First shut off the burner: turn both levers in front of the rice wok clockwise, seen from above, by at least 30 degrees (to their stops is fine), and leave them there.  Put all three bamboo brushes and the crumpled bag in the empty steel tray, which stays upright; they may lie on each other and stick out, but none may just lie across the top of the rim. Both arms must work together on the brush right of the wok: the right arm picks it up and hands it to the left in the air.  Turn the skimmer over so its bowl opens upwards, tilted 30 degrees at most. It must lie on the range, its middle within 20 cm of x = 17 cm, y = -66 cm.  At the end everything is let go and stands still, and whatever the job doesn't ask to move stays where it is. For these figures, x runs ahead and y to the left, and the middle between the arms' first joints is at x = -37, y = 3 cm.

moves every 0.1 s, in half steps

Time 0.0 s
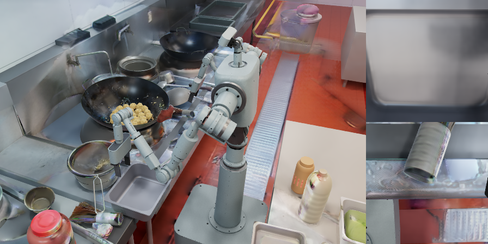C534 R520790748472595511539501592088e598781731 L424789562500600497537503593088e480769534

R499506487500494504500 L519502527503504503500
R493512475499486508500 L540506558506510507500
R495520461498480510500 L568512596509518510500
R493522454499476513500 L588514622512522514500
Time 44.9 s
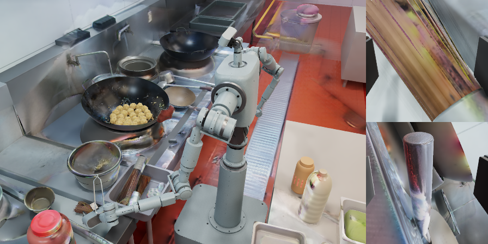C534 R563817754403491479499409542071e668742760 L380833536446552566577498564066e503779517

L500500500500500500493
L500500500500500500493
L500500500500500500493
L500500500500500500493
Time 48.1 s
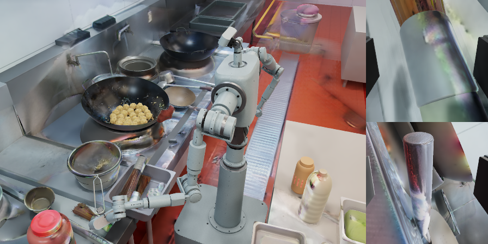C534 R563817754403491479499409542071e668742760 L394834518450572547573506568066e515782515

L544500462485486483500
L531500472489488489500
L516500487495492496500
L505500498
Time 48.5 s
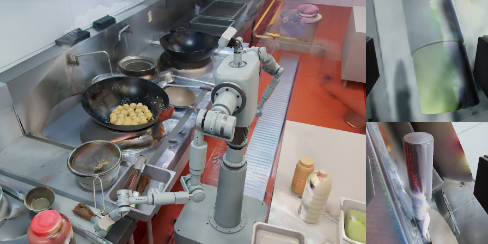C534 R563817754403491479499409542071e668742760 L400834513452579539568506573066e518783516

hold
hold
hold
L497510507503504499500
L493518517505506498500
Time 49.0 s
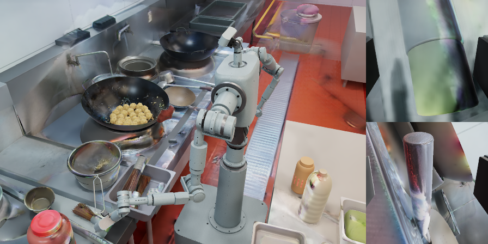C534 R563817754403491479499409542071e668742760 L400836514453579540569504572066e518783516

L488522519505504498492
L482522523503504497492
L484518517
L486512512
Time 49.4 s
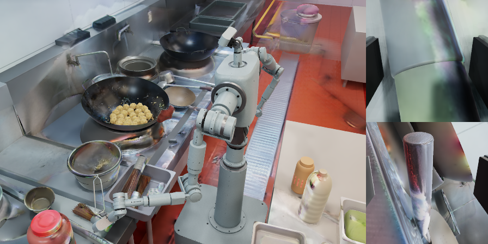C534 R563817754403491479499409542071e668742760 L397840518455578543571502570060e514782516

L493506506500500500460
L499500502500500500460
L500498500500500500460
L500500500500500500460
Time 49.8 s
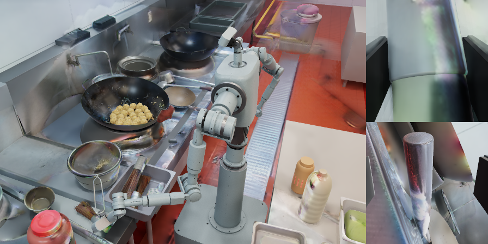C534 R563817754403491479499409542071e668742760 L396840518455578543571502571046e514782516

L500500500500500500460
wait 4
L497488492503494503490
L491476485506490507490
L488462486518488523490
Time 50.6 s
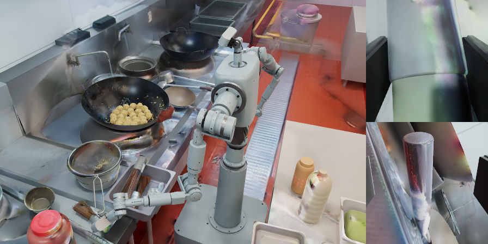C534 R563817754403491479499409542071e668742760 L395836517449574544568503573046e516783517

L489450489531486539490
L499446482539484542490
L503442477542484544490
L517442464541484537490
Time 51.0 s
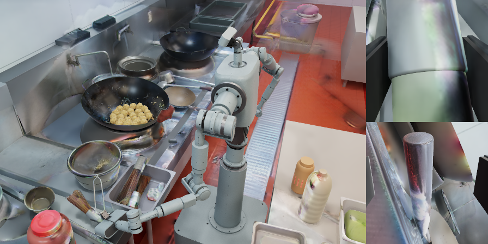C534 R563817754403491479499409542071e668742760 L394823514426539554559502581046e525784520

L530444454540484528490
L546456443527488507490
L557468437517492490490
L574482433501500468490
